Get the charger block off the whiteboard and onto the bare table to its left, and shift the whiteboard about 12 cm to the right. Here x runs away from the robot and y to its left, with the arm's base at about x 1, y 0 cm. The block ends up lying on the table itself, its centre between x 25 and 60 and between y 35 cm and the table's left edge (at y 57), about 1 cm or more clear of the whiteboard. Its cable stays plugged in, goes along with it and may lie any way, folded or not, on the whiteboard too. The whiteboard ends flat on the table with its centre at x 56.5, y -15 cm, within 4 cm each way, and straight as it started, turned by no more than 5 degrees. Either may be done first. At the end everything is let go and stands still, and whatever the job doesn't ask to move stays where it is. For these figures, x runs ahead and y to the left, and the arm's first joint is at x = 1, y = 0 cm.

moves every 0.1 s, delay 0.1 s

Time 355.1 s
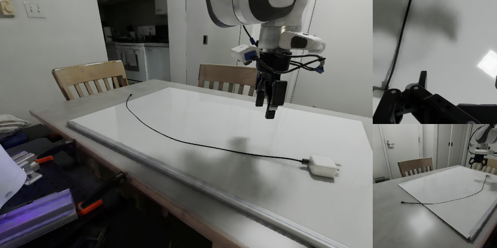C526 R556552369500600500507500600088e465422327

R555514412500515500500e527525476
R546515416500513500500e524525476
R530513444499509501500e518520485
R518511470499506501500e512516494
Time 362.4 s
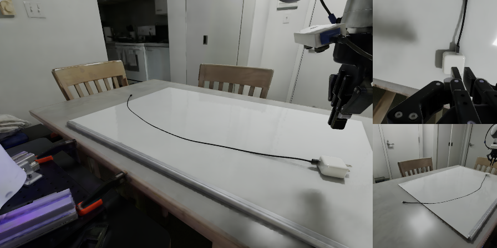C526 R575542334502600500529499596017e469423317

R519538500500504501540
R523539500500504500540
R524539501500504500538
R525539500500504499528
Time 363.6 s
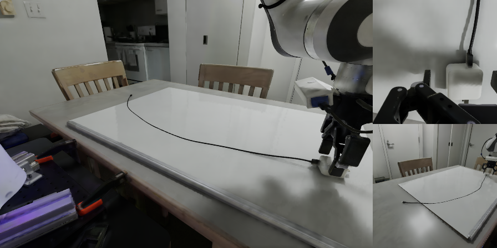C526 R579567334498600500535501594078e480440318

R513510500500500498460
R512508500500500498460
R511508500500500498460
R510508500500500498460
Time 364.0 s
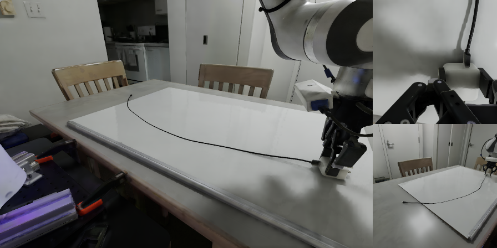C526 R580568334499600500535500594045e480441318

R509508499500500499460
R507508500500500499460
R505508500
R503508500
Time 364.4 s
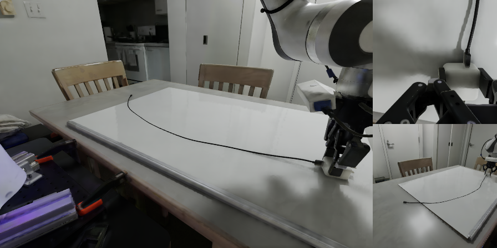C526 R582568334500600500535500594045e481442318

R501508500
R500508500
R499494500
R498480500
R494458499
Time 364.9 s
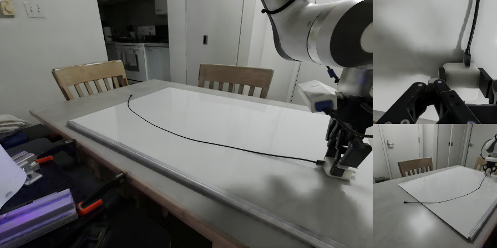C526 R583568334500600500535500594045e481442318

R488436499
R479418498
R475431498
R466430496
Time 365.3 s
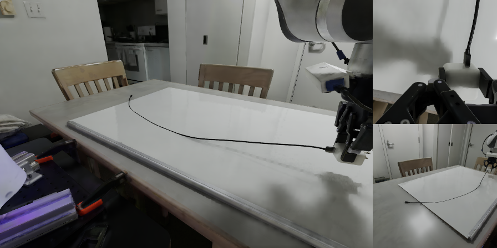C526 R585556334503600500535499594045e478436317

R459432495500500503490
R454427495500500503490
R459442496500500503490
R465460497500500503490
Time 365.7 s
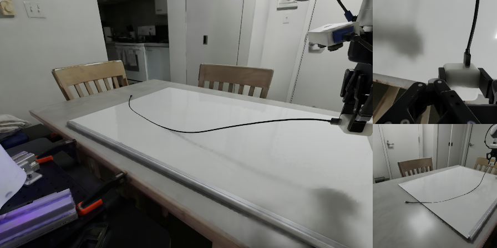C526 R581538333503600500535499594045e471425316

R472479498500500503490
R477491499500500503490
R480495499500500503490
R484494500
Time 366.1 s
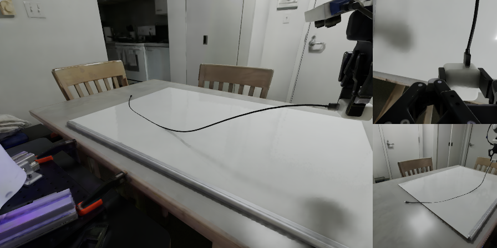C526 R576532332502600500535500594045e465419316

R489493501
R494493501
R498496501
hold
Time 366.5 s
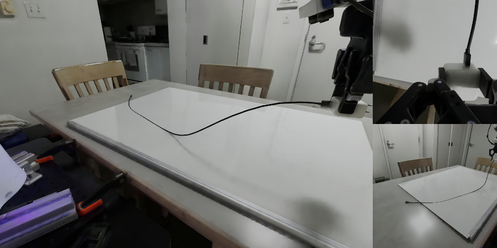C526 R572530332500600500535500593045e463417316

R502502500
R502503500
R503502500
R503502500
R503502500
R503502500
R503502501
R503502501
R503502501
R503501501
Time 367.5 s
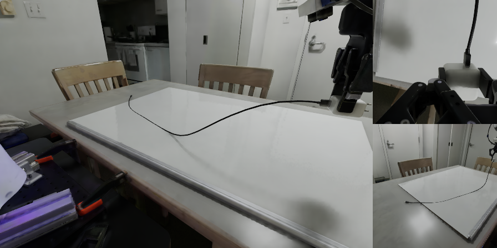C526 R572530332500600500536500593045e463417316

R504501501
R504500501
R504500501
R502500500
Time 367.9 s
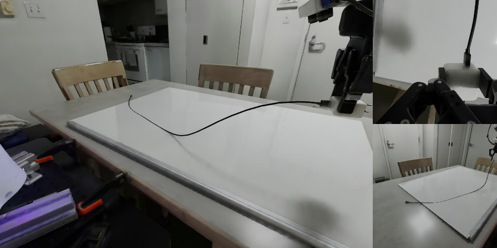C526 R572531332500600500536500593045e463417316

R500501509500497500490e501501502
R493505533500489500490e500502510
R483511570499477501490e499503521
R467518612499463501490e496505535
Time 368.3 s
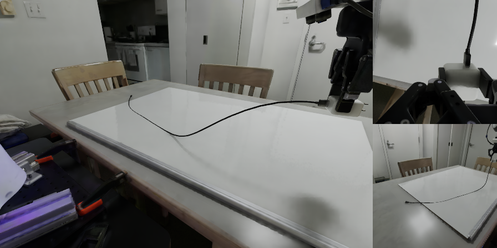C526 R572531336500600500530500595045e463418318

R446524649498450500490e493507547
R456519613497461499490e493505537
R436523625497454499490e488505542
R411526635497443499490e481506547
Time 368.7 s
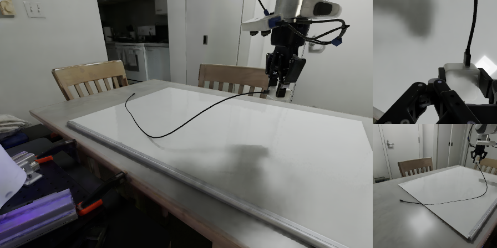C526 R558537377498600499488500599045e462420330

R429520600498454499490e484503534
R397524619498446498490e476504543
R429516574498461498490e482501527
R393520593499449498490e473503535
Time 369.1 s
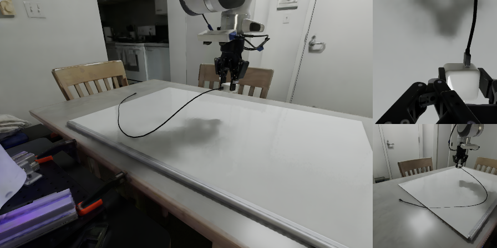C526 R531544416498600497441501581045e456422344

R353524606500436498490e462504542
R380519582500448498490e469502533
R346521583500442499490e458504537
R401513546500460498490e472501521
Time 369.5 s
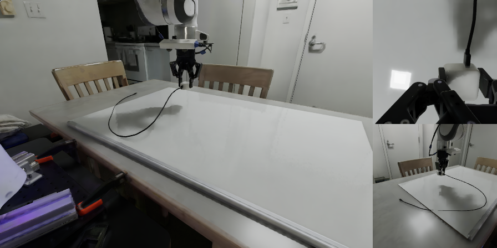C526 R492550447499600497407501538045e447424356

R372515547501450499490e465502524
R344517542502441499490e456503525
R375513529502453499490e465502518
R356514521502451500490e458502519
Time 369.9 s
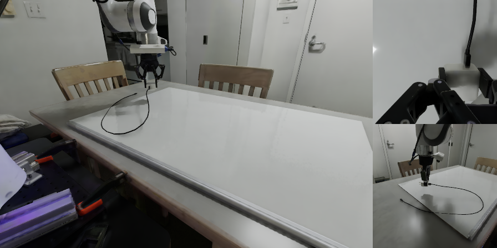C526 R450555463500600497401499487045e435426365

R359512509502451500490e458502515
R361511501503450500490e458502513
R377510494503457500490e463501509
R415506492503469500490e474500505
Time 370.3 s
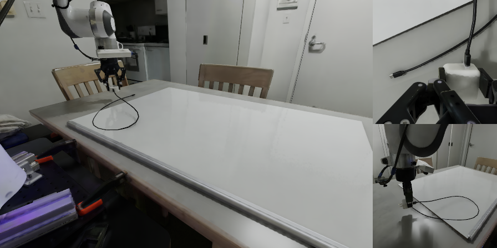C526 R405560468499600497419498442045e422428372

R460502494503482500490e489498500
R493499497503491499490
R508498499502495499490
R509498499502497499490
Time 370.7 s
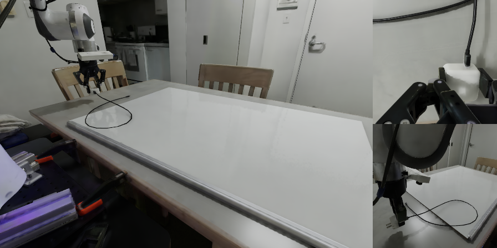C526 R387561466499600498432498427045e415429373

R506498498502498499490
R503498498
R501498497
R500497497
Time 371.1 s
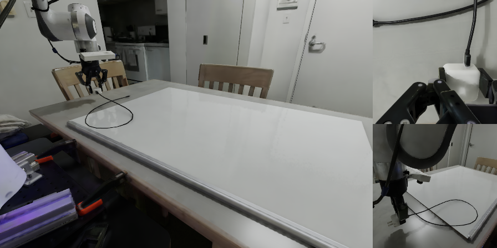C526 R389561467500600499433499426045e416429373

R500496497
R500496498
R501495498
R501496498
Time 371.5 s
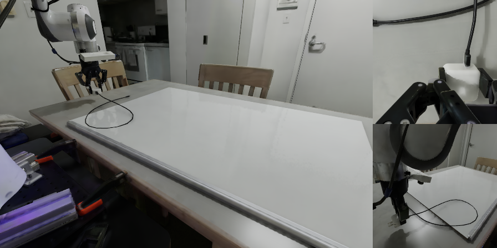C526 R389561466500600500434500425045e417429373

R501497499
hold
hold
hold
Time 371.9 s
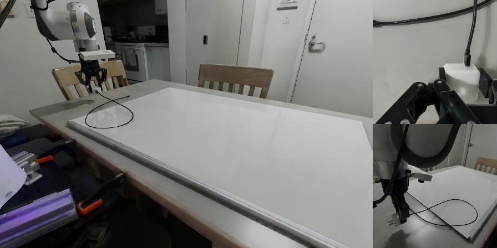C526 R389560466500600500434500425045e417428372

hold
hold
hold
hold
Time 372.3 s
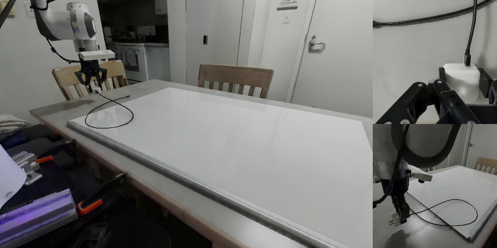C526 R389560466500600500433500426045e417428372

R500509500
R500515500
R500520501
R500522503
R500522504
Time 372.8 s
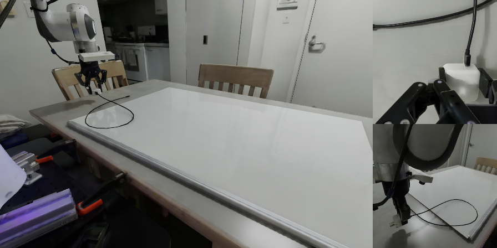C526 R389562465500600499433499426045e417428373

R500520505
R499517506
R499516507
R499515507
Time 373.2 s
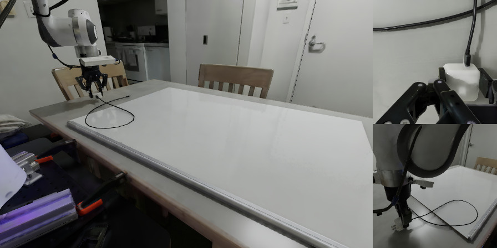C526 R389566464499600499433499426045e417430374

R499515508
R499513508
R499511508
R499509509
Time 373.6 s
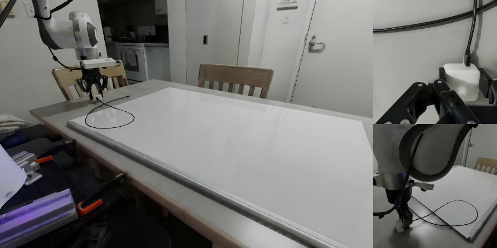C526 R389568464499600499433499426045e418431375

R499507509
R499507509
R500507509
R499507508
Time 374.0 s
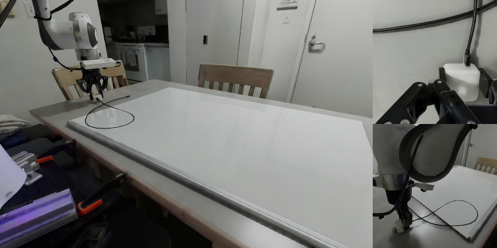C526 R389569464499600499433499426045e417432375

R499505506
R499503504
R500502501
R501502500
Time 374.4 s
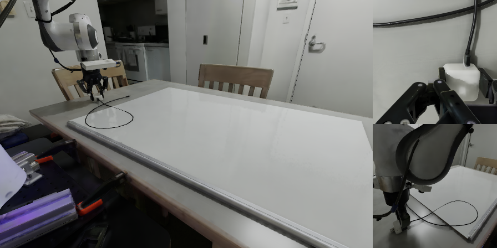C526 R389570466500600500433500426045e416433376

R501502499
R501502498
R501502498
R501502498
R501502498
R501502498
R501502498
R501502498
R501502498500500500540
R501501498500500500540
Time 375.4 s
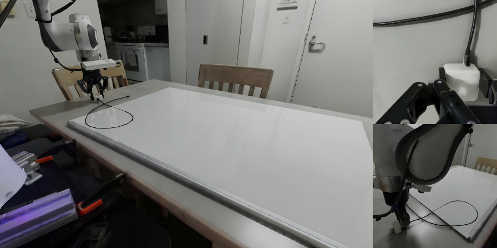C526 R389570466500600500433500426045e416434376

R501501498500500500540
R500498499500500500535
R498483502501500501525
R497470503501500500515
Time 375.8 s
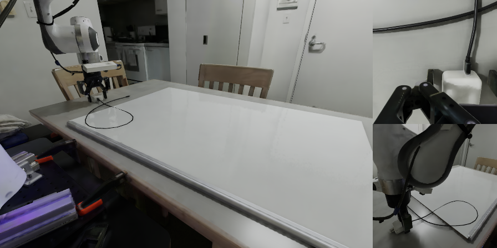C526 R390572465500600499433499426077e417434377

R497446503501500500506
R497425501
R498410497
R499426493
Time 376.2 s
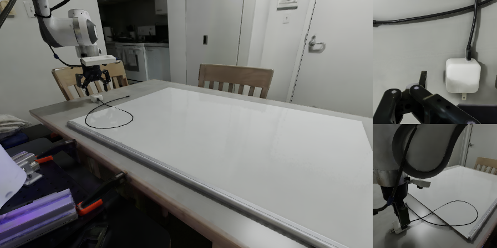C526 R389563468501600501433501426087e416430374

R499427489
R498451486498498502500
R498468485497497502500
R498481485497497502500
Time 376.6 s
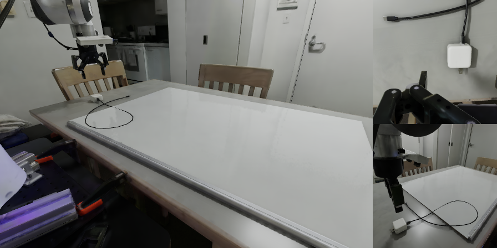C526 R390546470502600502431503428087e416422368

R498488486497497502500
R497489488498497502500
R496488489498497502500
R497487491499498502500
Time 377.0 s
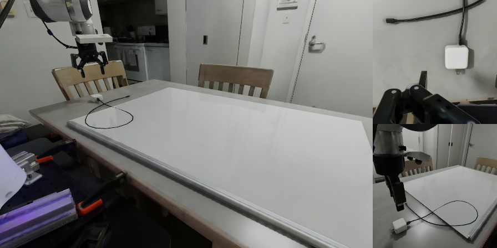C526 R390545468501600501432501427087e416421367

R499489493
R500493495
R501498497
hold
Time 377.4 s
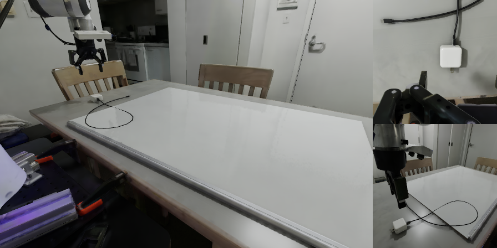C526 R389541466500600500433500426087e416419365

R499503501
R499502503
R499501504
R499501504
R499501504
R499501504
R499501504
R499501504
R499501504
R499501504
R499502503
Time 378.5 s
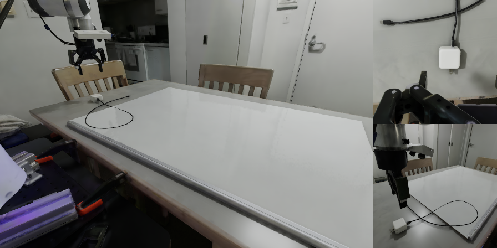C526 R389541465500600500433500426087e416418364

R499502502
R499502502
R499502501
hold
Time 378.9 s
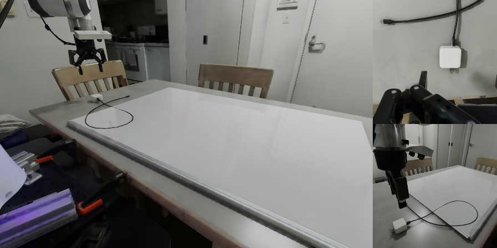C526 R389541466500600500433500426087e416419364

hold
hold
hold
hold
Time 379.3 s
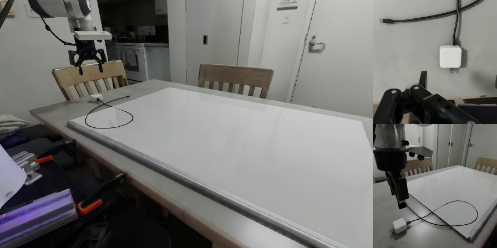C526 R389542466499600500433500426087e416419365

done
